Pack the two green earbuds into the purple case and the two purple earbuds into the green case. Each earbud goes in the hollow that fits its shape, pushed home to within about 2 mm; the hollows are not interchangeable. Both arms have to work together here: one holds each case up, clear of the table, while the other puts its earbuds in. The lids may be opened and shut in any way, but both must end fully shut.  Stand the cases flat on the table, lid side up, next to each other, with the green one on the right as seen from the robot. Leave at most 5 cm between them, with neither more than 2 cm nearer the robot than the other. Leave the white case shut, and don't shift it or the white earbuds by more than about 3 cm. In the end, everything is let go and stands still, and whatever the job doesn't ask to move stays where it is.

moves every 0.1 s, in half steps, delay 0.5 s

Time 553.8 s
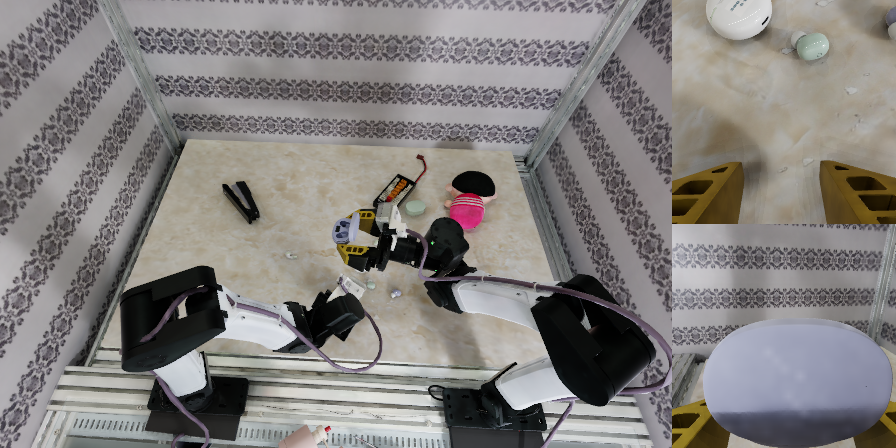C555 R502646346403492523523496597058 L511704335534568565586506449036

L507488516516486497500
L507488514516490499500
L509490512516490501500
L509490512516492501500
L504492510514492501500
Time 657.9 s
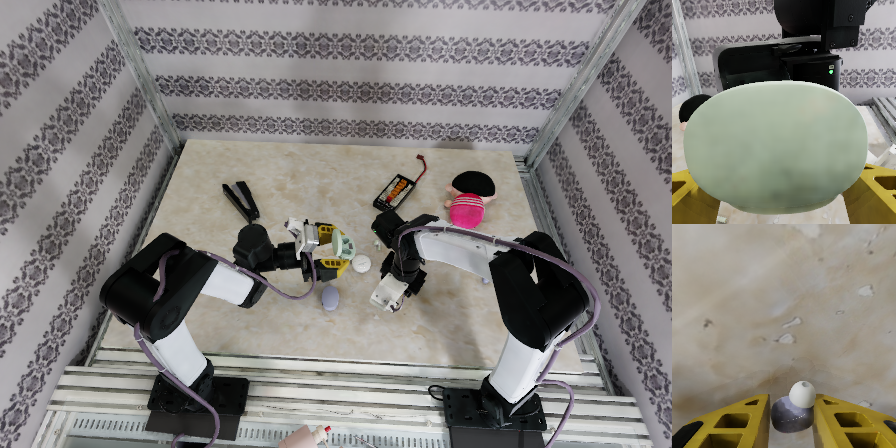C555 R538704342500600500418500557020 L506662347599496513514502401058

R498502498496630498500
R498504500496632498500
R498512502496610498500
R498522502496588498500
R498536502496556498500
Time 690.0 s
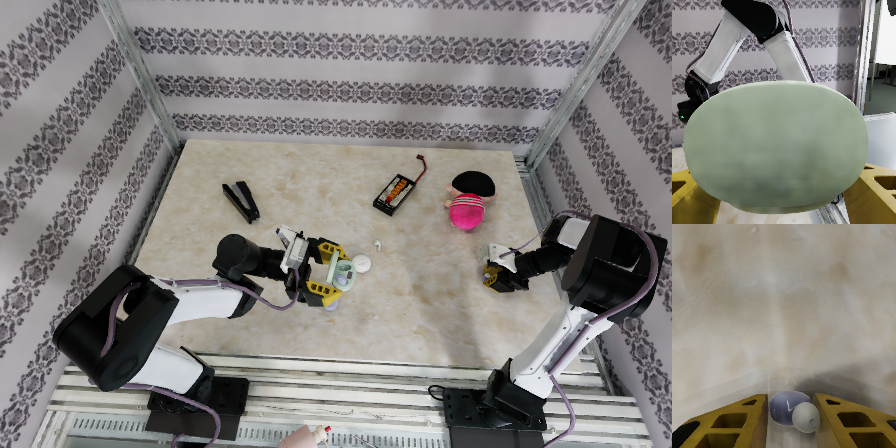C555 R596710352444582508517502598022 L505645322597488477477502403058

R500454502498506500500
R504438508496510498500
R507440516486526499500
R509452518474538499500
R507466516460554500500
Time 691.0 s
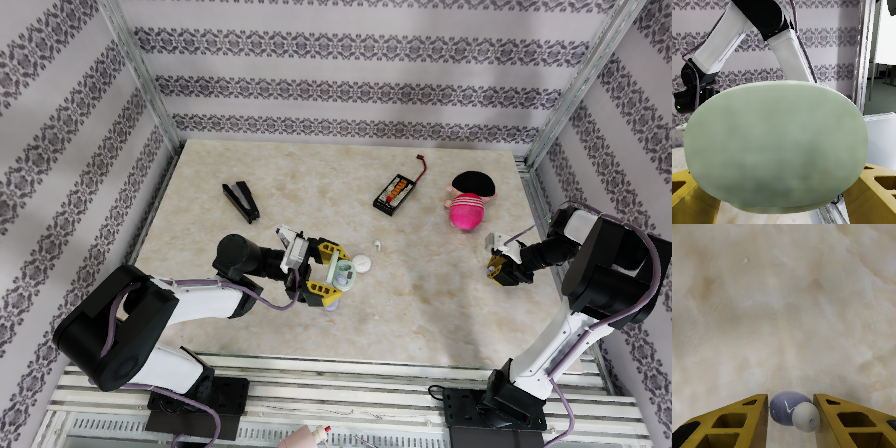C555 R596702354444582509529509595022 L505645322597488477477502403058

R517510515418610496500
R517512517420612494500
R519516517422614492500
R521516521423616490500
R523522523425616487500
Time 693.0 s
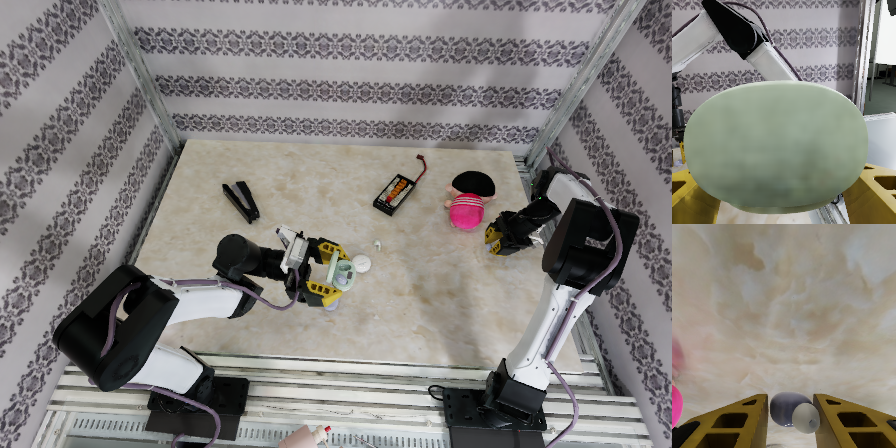C555 R601702370461592497516504401022 L505645322597488477477502403058

R516536501495498488500
R516536501495498488500
R514530499496498490500
R510520500498500494500
R506508500
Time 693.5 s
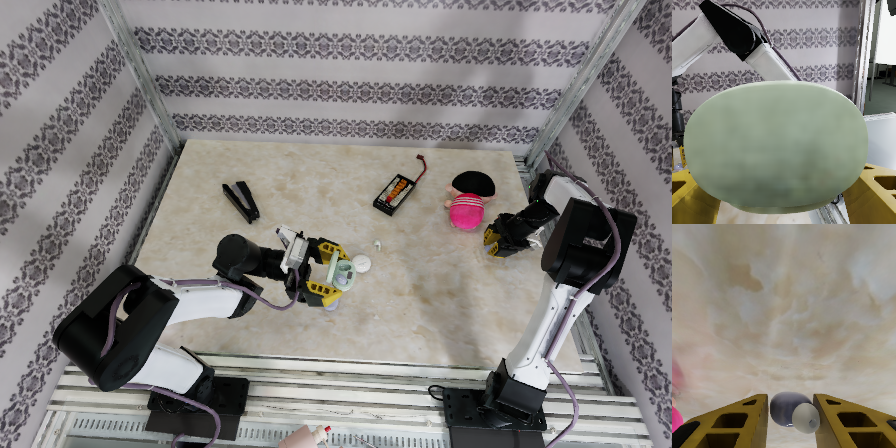C555 R601705370462592498513503401022 L505645322597488477477502403058

hold
hold
hold
hold
R500498500500500502514
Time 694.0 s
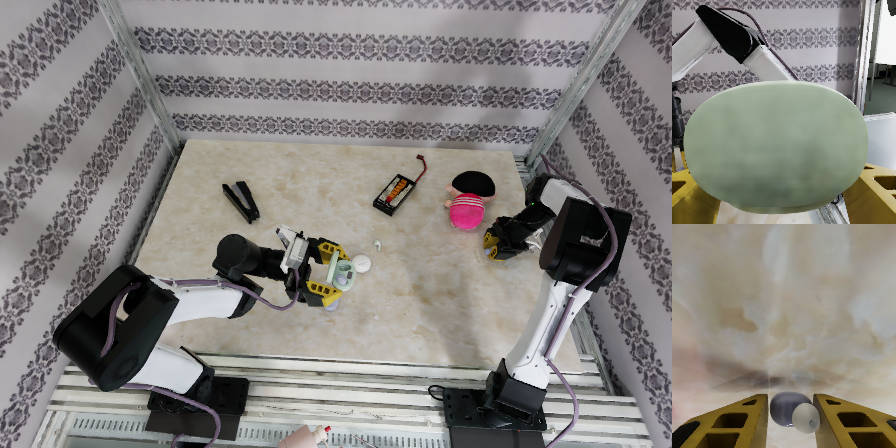C555 R603709370466594495514500401022 L505645322597488477477502403058

R500496500500500502513
R500494500500500502507
R500492500
R500478500
R500464500
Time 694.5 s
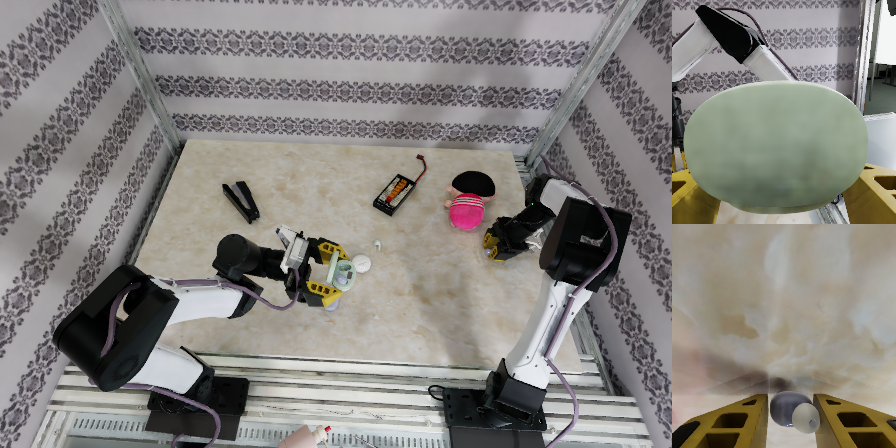C555 R603709370466594496514500401024 L505645322597488477477502403058

R498454498501500486500
R496444500505500472500
R488436501511500439500
R486430503518500411500
R490438510525500389500
R505452522532504376500
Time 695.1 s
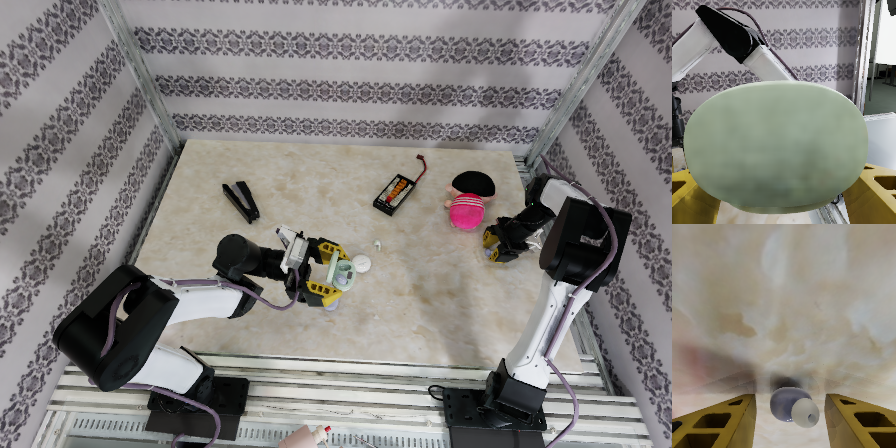C555 R603709370467594495514500401034 L505645322597488477477501403058

R521472523532508378500
R529480525535512382500
R535478528537512398500
R531484525534510410500
R529496517526510423500
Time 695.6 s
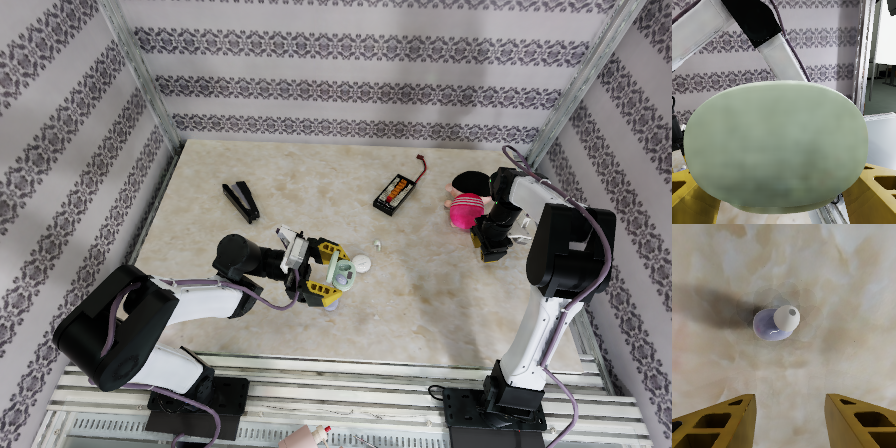C555 R595704367507600495521494402034 L505645322597488477477501403058

R523498513523508431500
R519492511519504445500
R517484513518502457500
R517476513515502469500
R515476511511502479500
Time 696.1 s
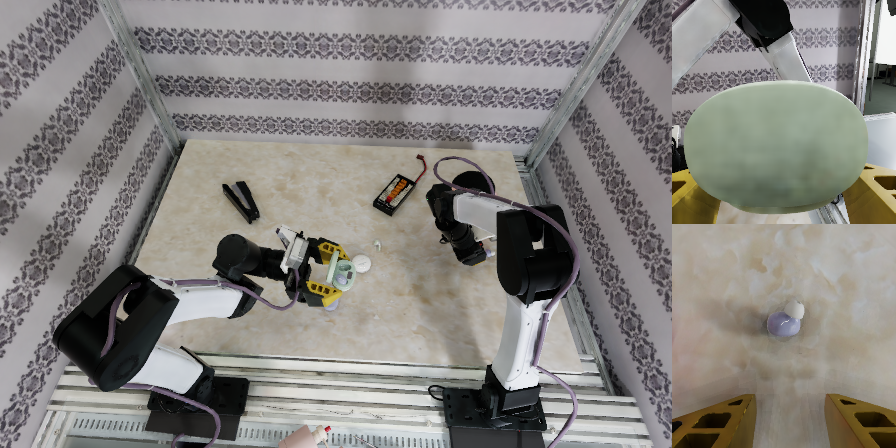C555 R593705368563578507518494402034 L505645322597488477477501403058

R510478510507500484500
R506478510505498488500
R506480508503498488500
R504484508502498492500
R502488506
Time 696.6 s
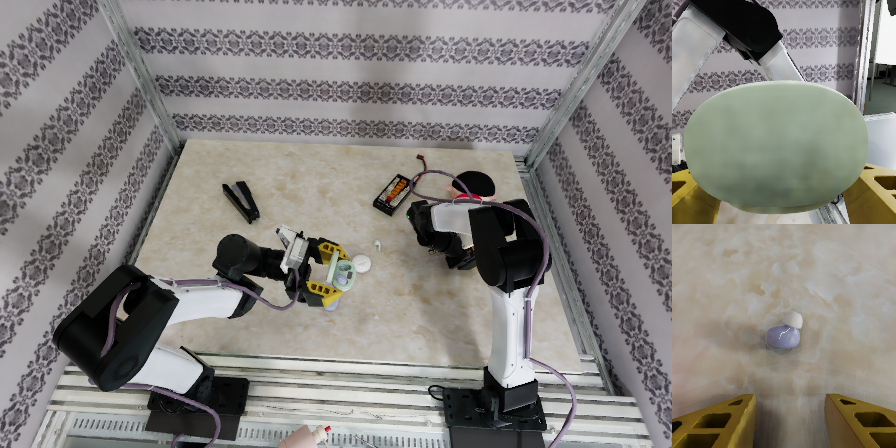C555 R595707368580559510514496401034 L505645322597488477477501403058

R500494502
hold
hold
hold
hold
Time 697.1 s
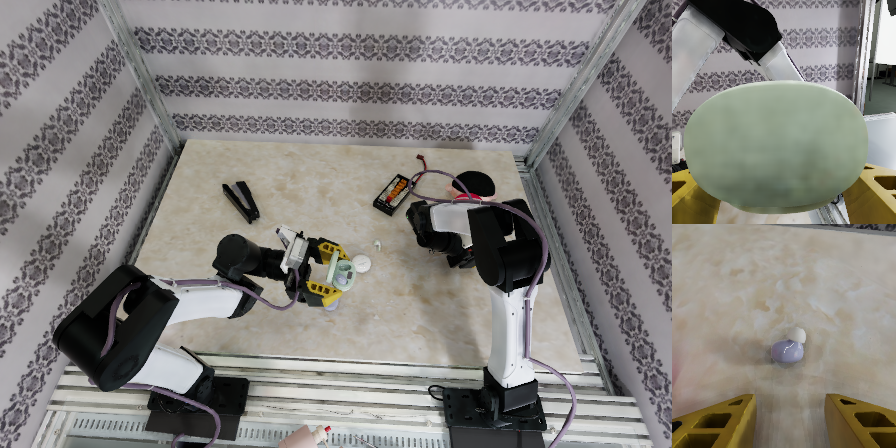C555 R596705369583554512514499401034 L505645322597488477477501403058

hold
hold
R510506502500502500500
R522512505500504500500
R530516507500506500500
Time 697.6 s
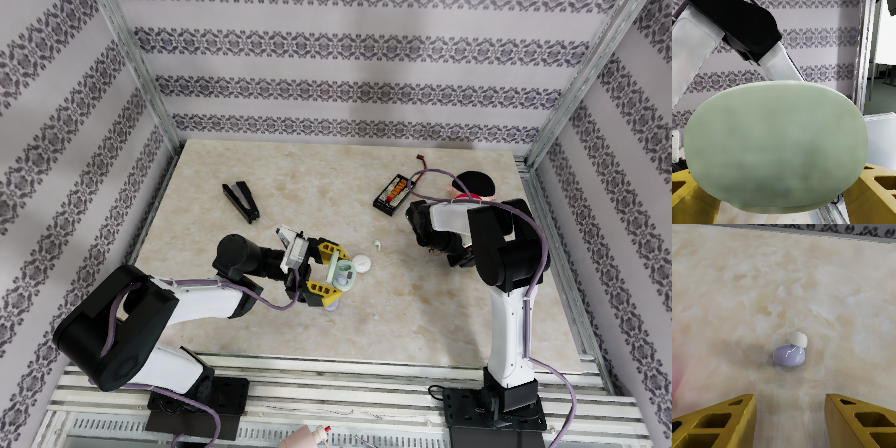C555 R596705369584554512515498401034 L505645322597488477477501403058

R532516509500506502500
R533512513504506502500
R527510515504504502500
R523510515504504502500
R519508515
R521508515506502502500
R523506515506502502500
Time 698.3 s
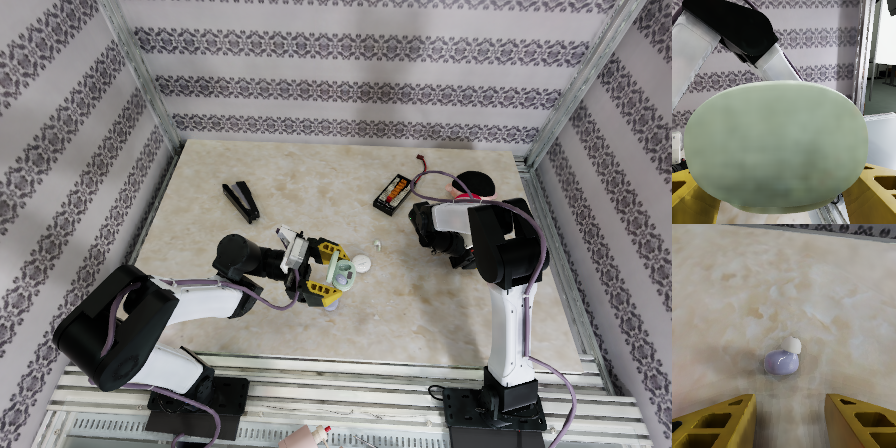C555 R599707368584554508512496401034 L505645322597488477477501403058

R521506513
R518506509
R512506509
R510504508
R510504506
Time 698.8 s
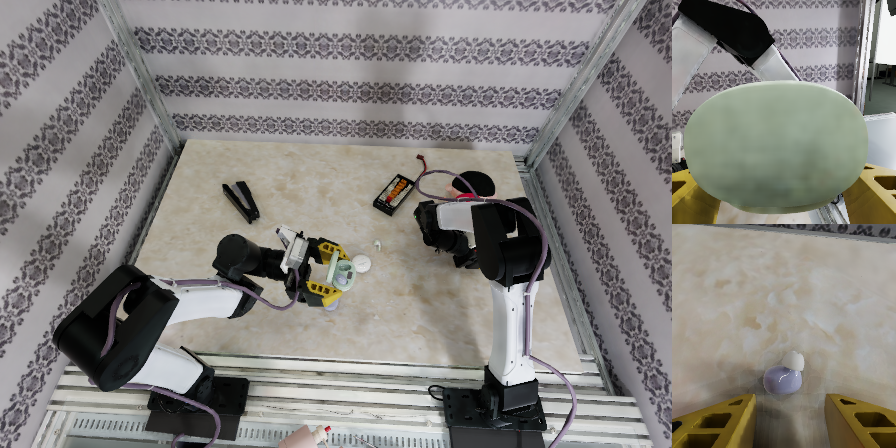C555 R601708369584554506510496401034 L505645322597488477477501403058

R510504506
R510504504
R508504502
R504504498
R502502496
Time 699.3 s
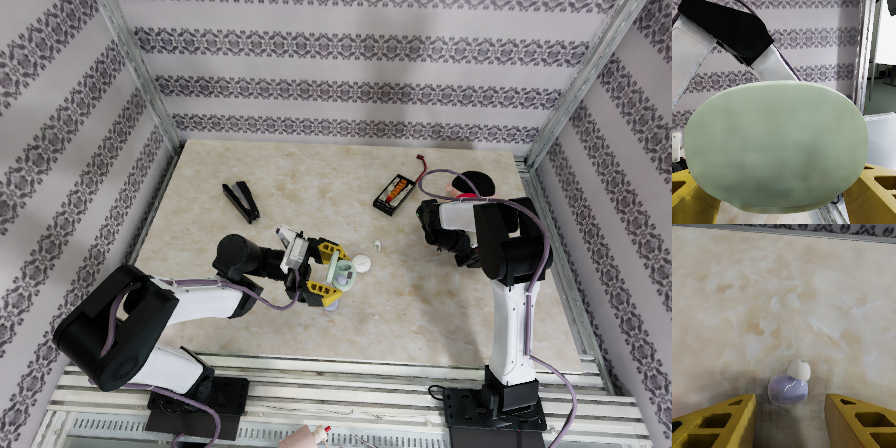C555 R603708370584554507510498400034 L505645322597488477477501403058

R500502494
hold
hold
hold
hold
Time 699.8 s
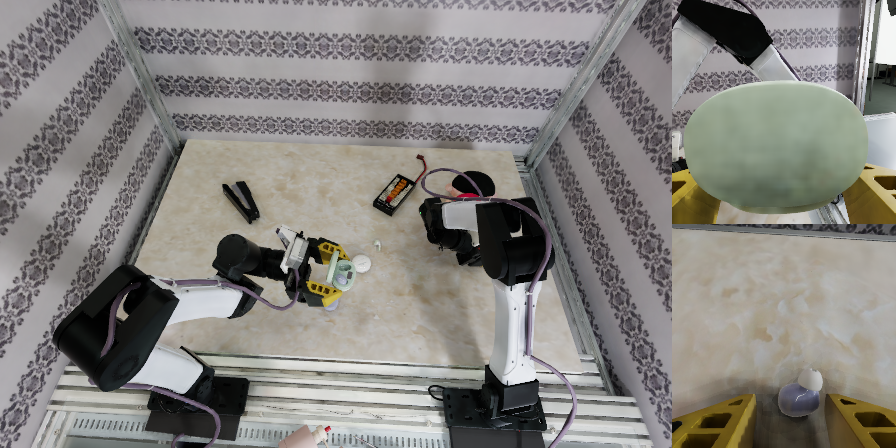C555 R604708371584554507509499400034 L505645322597488477477501403058

hold
R502498498500502500495
R506498496500502500495
R504498496498502500495
R504498496498502500495
R504496498500500500495
R504496498500500500495
R504496498500502500495
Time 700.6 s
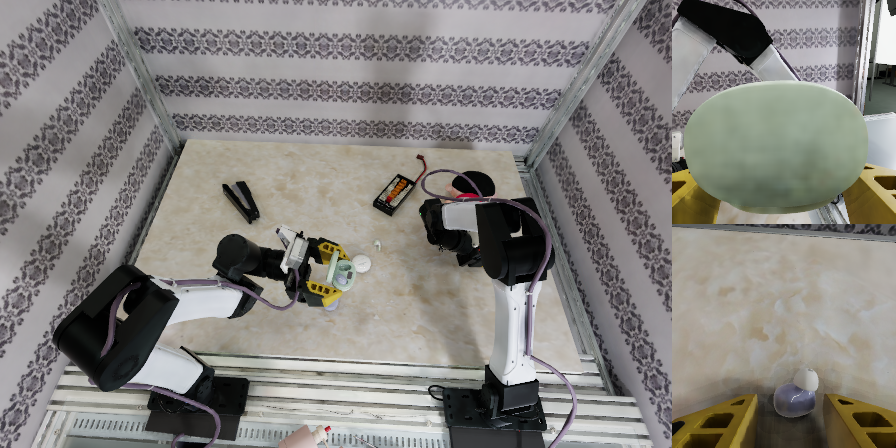C555 R604709371584554507509499400030 L505645322597488477477501403058

R502496502502502500495
R500496502502500500495
R500496502500500500495
R500496502500500500495
R500496502500500500495
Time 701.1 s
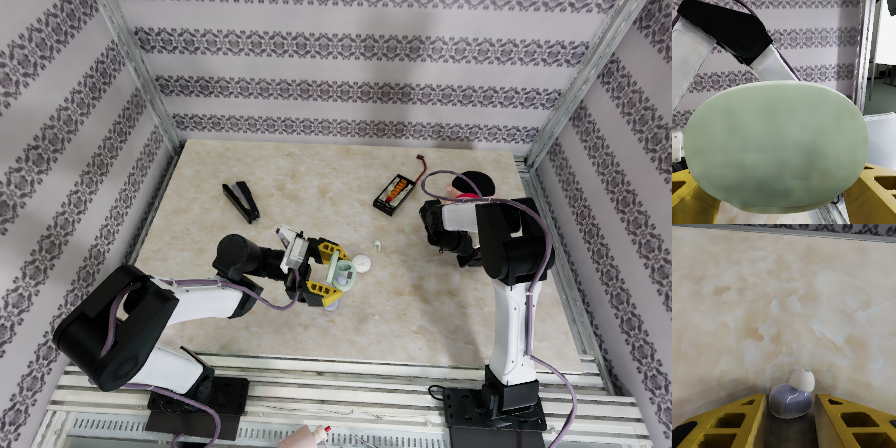C555 R604709370584554507509498400023 L505645322597488477477501403058

R500496502500500500508
R500496502
R500496502
R500496502
R500496502
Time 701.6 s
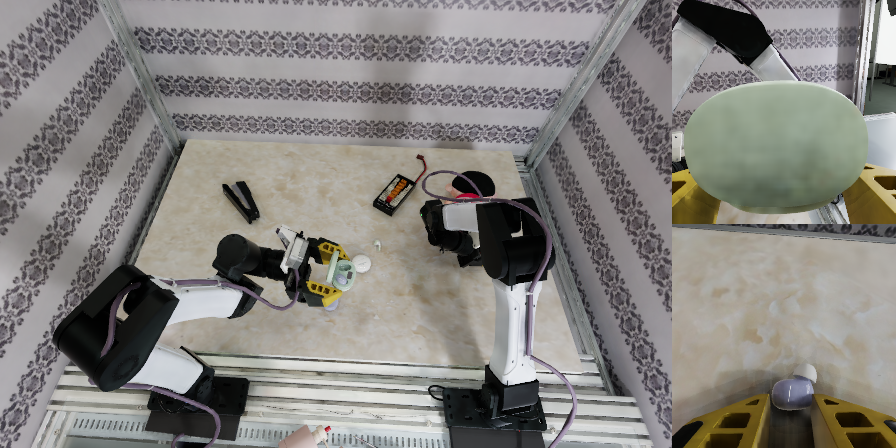C555 R605709370584554506509498400020 L505645322597488477477501403058

R500496502
R498496502
R498496502
hold
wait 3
R500500502502500500514
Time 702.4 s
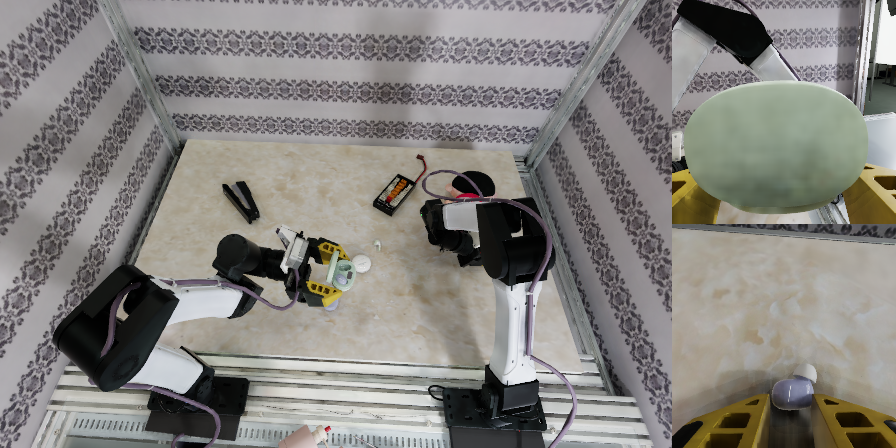C555 R605709370584554506509498400020 L505645322597488477477501403058

R500500502502500500511
R502500500502500500505
R504502500
R508502500502502500500
R510504500
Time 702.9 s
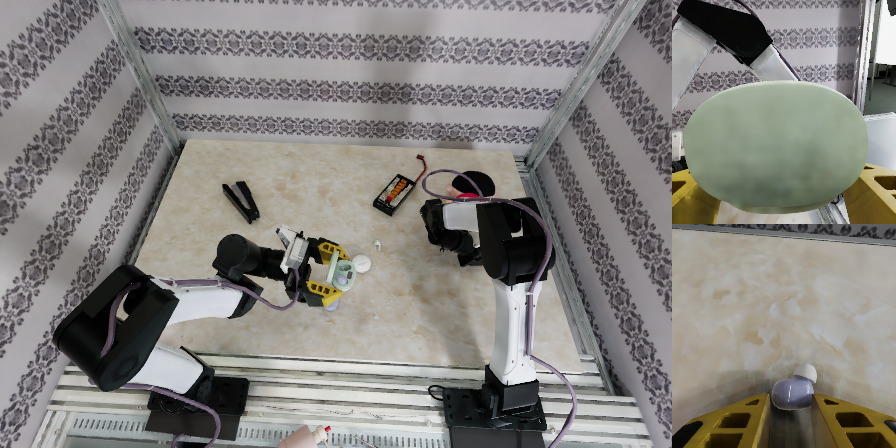C555 R605708370584554506509497400025 L505645322597488477477501403058

R510504500
R506504500
R504504500
R502504500
R502504500
